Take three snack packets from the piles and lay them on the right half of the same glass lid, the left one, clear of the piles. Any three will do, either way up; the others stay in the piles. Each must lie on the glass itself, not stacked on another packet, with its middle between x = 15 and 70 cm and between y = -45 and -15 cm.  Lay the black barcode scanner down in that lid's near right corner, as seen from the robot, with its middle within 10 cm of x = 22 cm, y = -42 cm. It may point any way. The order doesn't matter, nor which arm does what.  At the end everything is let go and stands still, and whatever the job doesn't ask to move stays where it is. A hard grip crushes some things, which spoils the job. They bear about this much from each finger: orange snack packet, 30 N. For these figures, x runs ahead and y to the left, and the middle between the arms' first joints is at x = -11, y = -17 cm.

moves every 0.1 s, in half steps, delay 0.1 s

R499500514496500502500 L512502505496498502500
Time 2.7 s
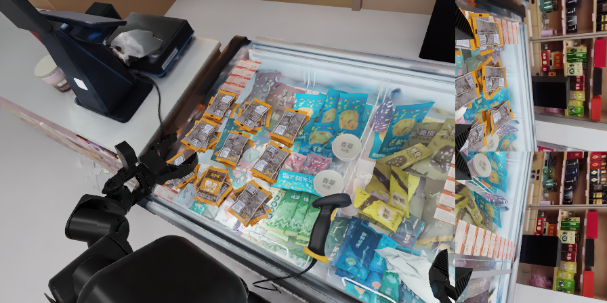C556 R567662284523523595597498477095e503689179 L425666364567526569572500430095e370689252

R500502530490502503500 L525502509492498507500
R492496548488500502500 L545498512490500507500e494510594
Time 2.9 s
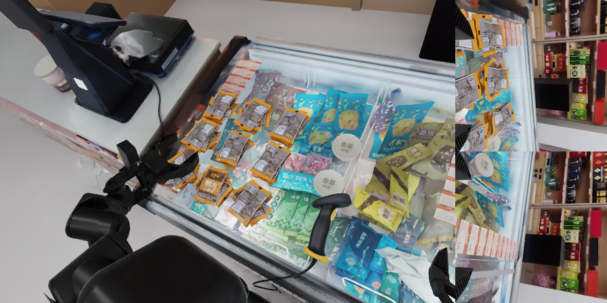C556 R568663285523527593597499476095e506689181 L426667364565529570573500432095e370690255

R486496558486500503500e604506573 L552498517490498510500e509512618
R470498566482502505500e619490576 L562506521484496513500
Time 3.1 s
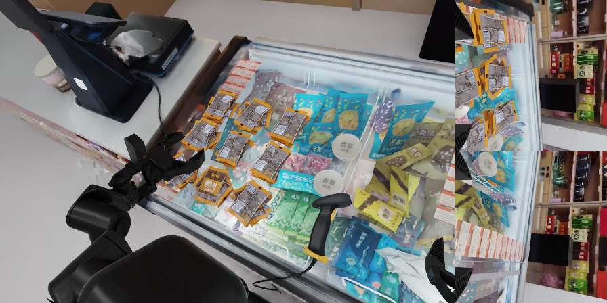C556 R567664290524532592597500475095e515690187 L430668366563535569574499433095e370691265

R460504569476502506500 L572502524483496514500
R450516563470504507500e664426534 L568506529481496515500e459438659
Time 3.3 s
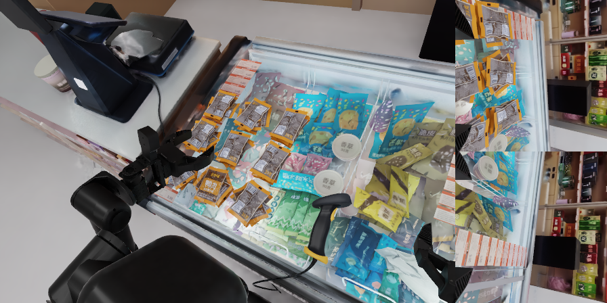C556 R564664296523537590597501475095e524689193 L437669367561541568575498434095e371691278

R431524562464504508500e680394516 L570518532474492519500e441412660
R412532555457506512500e681374515 L580524534469492523500e439388668
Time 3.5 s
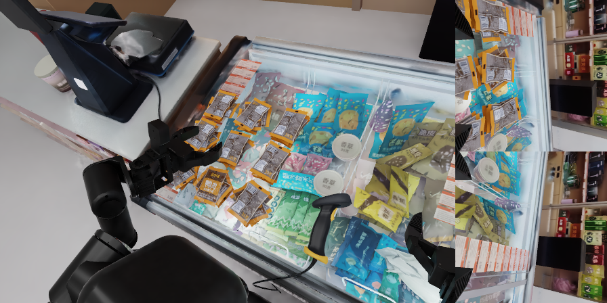C556 R561664302523540589597500475095e533686195 L442669370560544567575499434095e369688288

R403550544448510517500e675364532 L583538535462488527500e455374673
R400572525440514519500e654366553 L577552538458486532500e486376662
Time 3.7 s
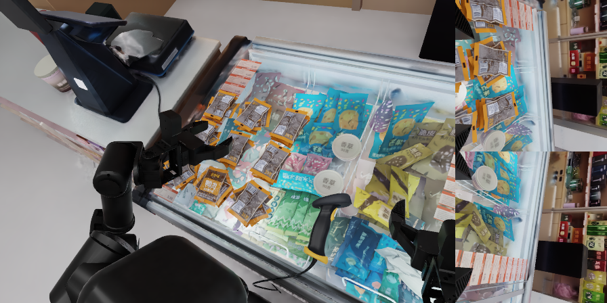C556 R554663308521543588597501476095e544680196 L450669372558549565575497434095e366680300

R405588509434516518500e623382574 L568560538461486533500e525394639
R409590497437514514500e581414590 L565548535470490528500e553424606
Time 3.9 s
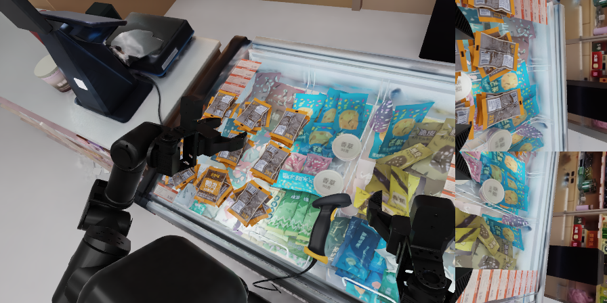C556 R545666312520554582597504474095e555671201 L458673375550563559579496439095e365670314

R414574497449510507500e561418587 L569534526477494521500
R415550503464502506500 L568526524480494518500
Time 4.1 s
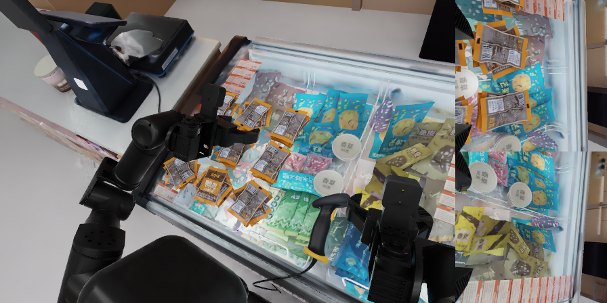C556 R536674312521571568595503468095e563662209 L464678378541573554581497442095e371663324

R424536503472502506500 L570526524479496516500e580458554
R428536498473502505500 L566528525481494515500e575450550
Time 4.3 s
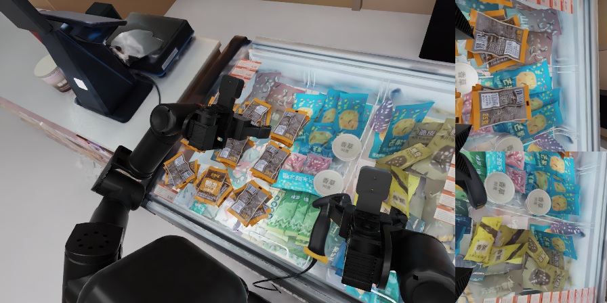C556 R527679312518579558594503467095e567653217 L471681380536580549582497444095e380660330

R431536494475502504500 L561532528482492517500
R433536491475502504500 L558534523481494515500
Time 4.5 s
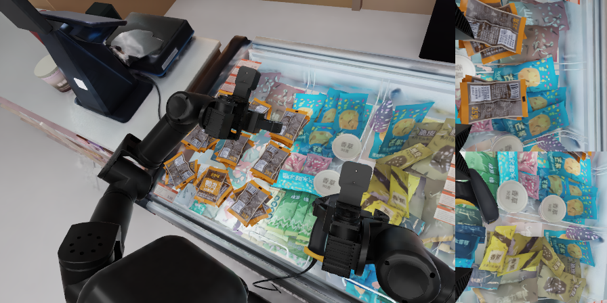C556 R519683312517585550594502465095e570645225 L478684383530585544584498446095e388656335

R437534489477502503500e495444574 L553532521481496515500
R450530488481502503500 L541530516484496513500e562448521
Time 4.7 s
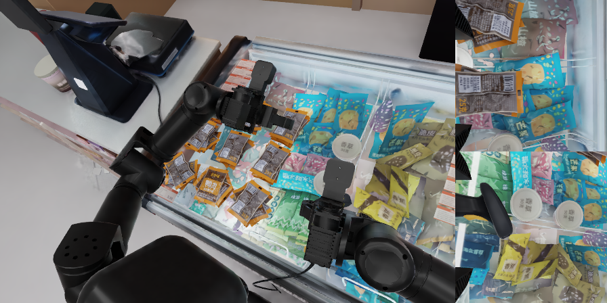C556 R512686310515589542593501464095e570639233 L484688385525589538585499447095e398653337

R461526487486500503500 L533526514487496509500e546448518
R473522488489502504500 L516520516491496509500
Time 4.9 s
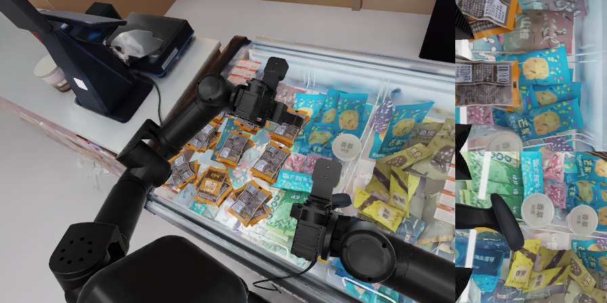C556 R507689309514592537593501463095e569636239 L488691386521592533586499448095e404648339

R481516490492502502500e496474523 L514518508492496507500
R493508495e499474514 L508510502
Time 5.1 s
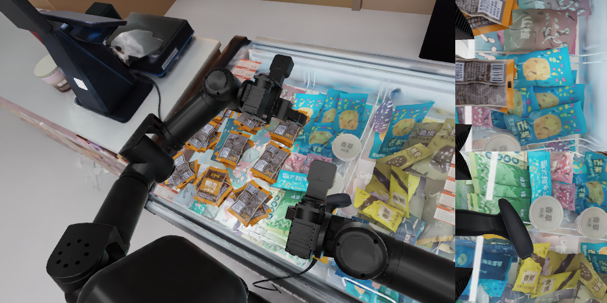C556 R504691308513594533593501462095e568636241 L490693388518594530587500450095e408645340

L503504501e498486505
Le491486505
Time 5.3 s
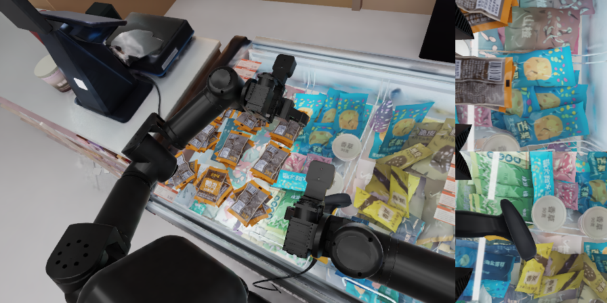C556 R504692308513594532593500462095e568633242 L491694387517594529587499450095e409644340

L496498502
hold
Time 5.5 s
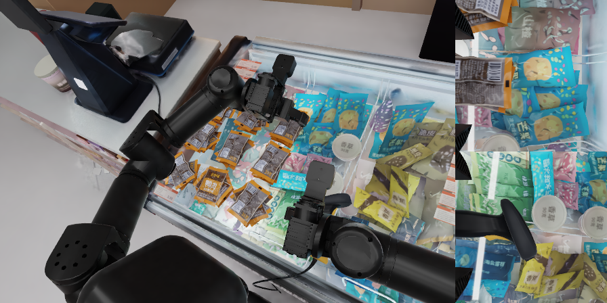C556 R504692307513594532593500462095e568633242 L491694388517594529587500450095e409643340

hold
hold
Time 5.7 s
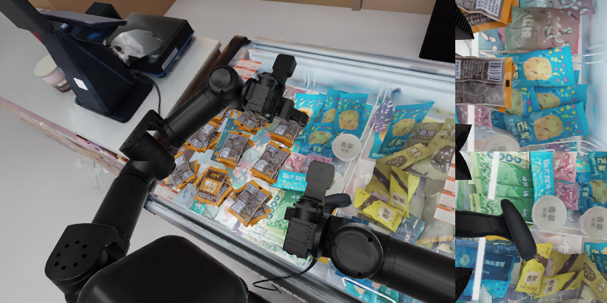C556 R504692307513594532593500462095e568633242 L491694388517594529587500450095e409643340

hold
R499514498 L500508500
R497530495500502500500 L501516502
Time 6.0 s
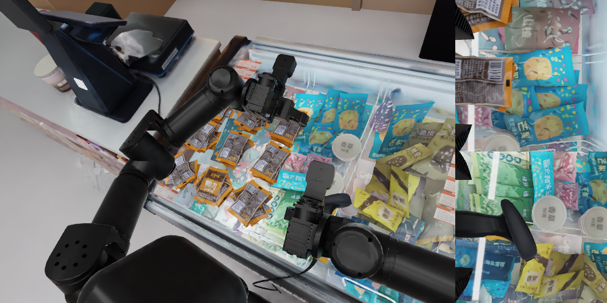C556 R504692308513594532593500462095e568633242 L491694388517594529587500450095e409643340

R498542492498504501475 L498522501501502502500
R498546492498502501475e498490508 L498524501e490490503
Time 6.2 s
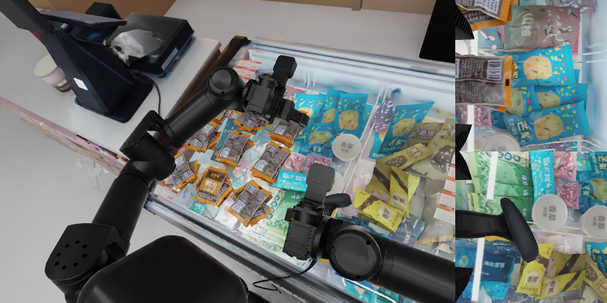C556 R504695307513594532592500461093e568634242 L491696388517594529587500450095e409643340

R500536496497502499479e500474512 L500518500500500500489e489486506
R504520500498502496490 L496510505503500501489
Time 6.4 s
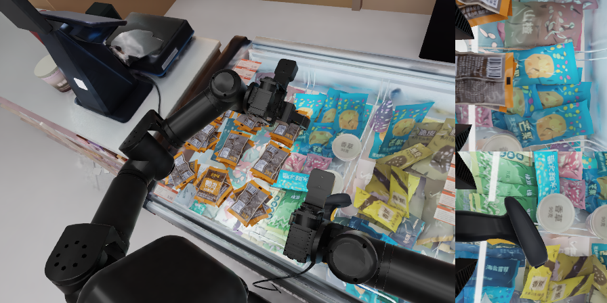C556 R503700306513594531592501461075e568634243 L491698387517594529586499450095e408643340

R503510501500500500460 L498504501501500502466
R502504499500500500460 L498502501500500500471
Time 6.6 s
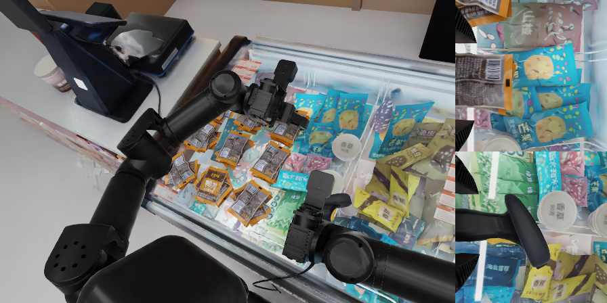C556 R503701307513594531592500460066e567633244 L491699388517594529586500450085e407642341

R504502498500502500460e501492502 L500500500500500500480
R502500499500500500478 L500500500500500500493
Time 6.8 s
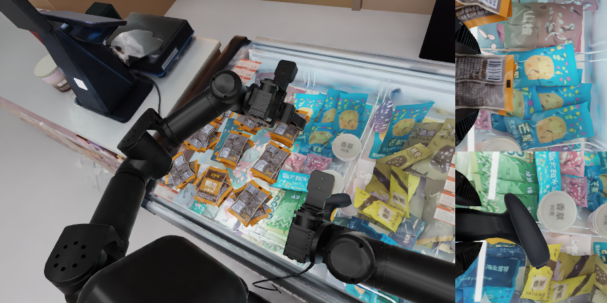C556 R503702307513594531592500460042e568632243 L491699388517594529586500449067e407642341

R500500500499500498483 L500500500500500500493
R500500500499500498483 L500500500500500500493
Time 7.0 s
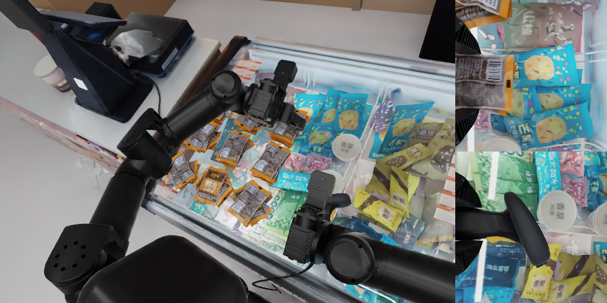C556 R503702306514594531592500460040e568632244 L491699388517594529586500450067e407642341

R500500500500500500483 L500500500500500500504
R508486498 L511484496
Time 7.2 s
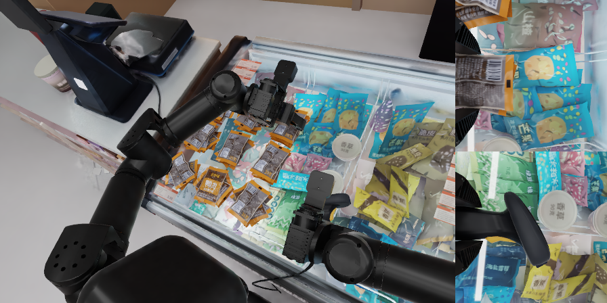C556 R503702306514594531592500460040e567631244 L491699388517594529586500450067e407642341

R513470495 L522468490500500500490
R535456485 L553462476502502499490
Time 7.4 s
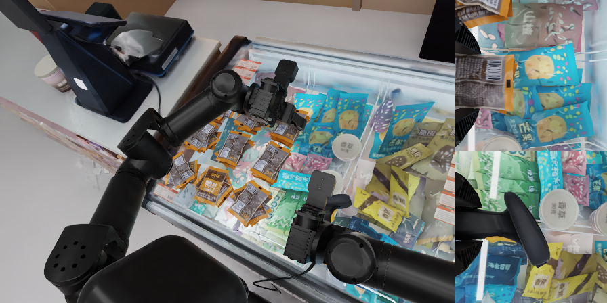C556 R504700305513594530592500460040e568631242 L492698387517594529586500449067e409641341

R555454472e528444435 L573468467502504499504e554468498
R577464462e532446405 L599486453500506500500e575468491
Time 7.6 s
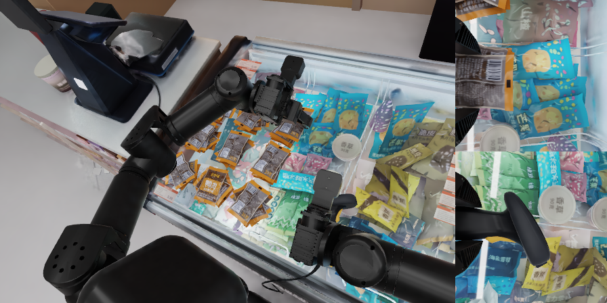C556 R508696303513594530592500460040e570627237 L498694384518594529586500449067e413640341

R591474455 L608496455501506502500
R595490448 L611516449500506500500
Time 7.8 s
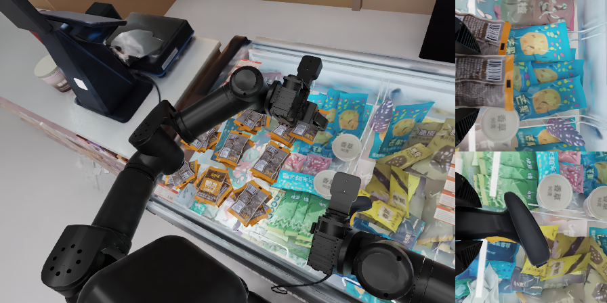C556 R516693299513594531592500461040e574622227 L509693379518594529585500447067e421637339

R595496448 L602528453500506500500
R591508450 L572542465
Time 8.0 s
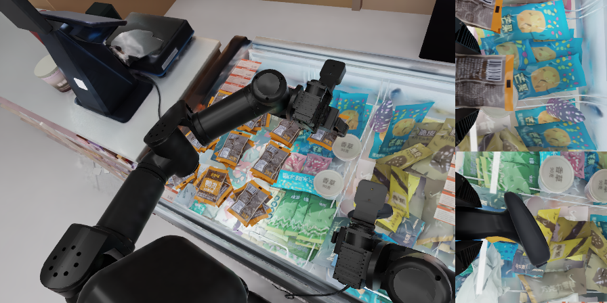C556 R526693293513594531592500461040e575621214 L520695373519594528583499445067e431636336

R589518454 L549548478
R569528463 L522544495
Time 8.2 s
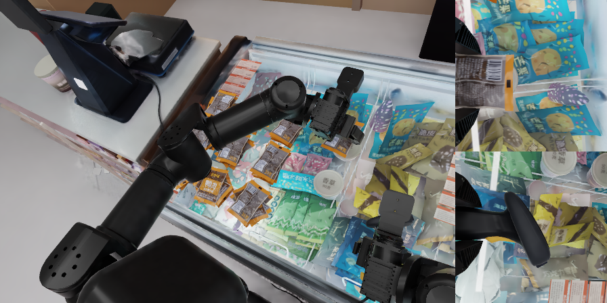C556 R535694288513594531592500461040e575621203 L528699370520594528582499443067e438636332

R552534474 L507534496
R526532486 L497518504
